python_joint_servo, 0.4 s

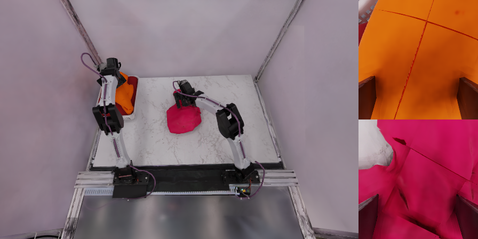R joints 34 130 104 -24 10 11, 479 -5 65, 62 22 -75, 33 -94 0, 87. L joints 8 130 129 -55 -28 -33, 528 444 177, 42 52 -74, 77 -64 -1, 86. Camera -166 11 972, 49 2 -87, 0 -100 -3
right.servo_j([0.587, 2.268, 1.807, -0.419, 0.183, 0.196])
right.gripper.move(0.087)
left.servo_j([0.139, 2.265, 2.256, -0.964, -0.481, -0.577])
left.gripper.move(0.086)

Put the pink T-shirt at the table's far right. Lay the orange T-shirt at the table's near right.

right.servo_j([0.576, 2.278, 1.756, -0.358, 0.177, 0.180])
right.gripper.move(0.047)
left.servo_j([0.135, 2.272, 2.215, -0.921, -0.450, -0.569])
left.gripper.move(0.046)
